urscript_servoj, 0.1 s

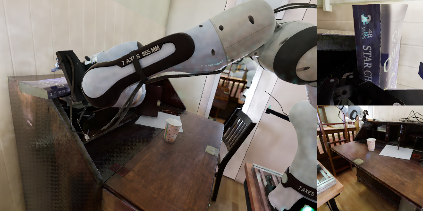R joints 37 44 -22 -86 39 192 72, 866 224 272, 89 9 -44, 44 5 90, 88. Camera 353 587 434, 32 -89 -33, -91 -39 16
servoj([0.6522, 0.7660, -0.3922, -1.4950, 0.6844, 3.3431, 1.2593])
rq_move(0)

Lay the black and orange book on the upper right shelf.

servoj([0.6728, 0.7730, -0.4173, -1.4921, 0.7038, 3.3373, 1.2616])
